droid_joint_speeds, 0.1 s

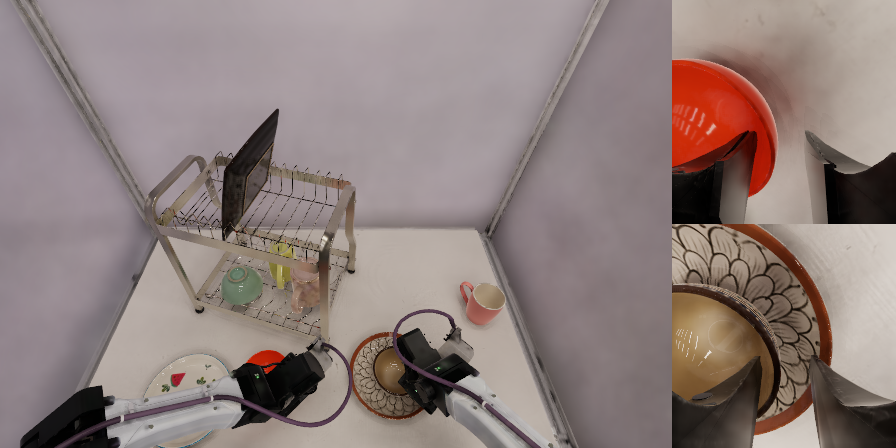R joints 26 68 39 -46 20 69, 206 -237 61, 37 -22 -90, -69 -71 -11, 33. L joints -60 91 53 -28 -20 -7, 208 69 51, 48 -11 -87, -67 -69 -28, 33. Camera -51 -56 877, 69 1 -72, 1 -100 0

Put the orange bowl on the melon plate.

[-0.03, -0.06, 0.14, -0.19, -0.02, -0.05, 0.62, 0.00, -0.02, -0.02, -0.01, 0.00, 0.00, 0.61]
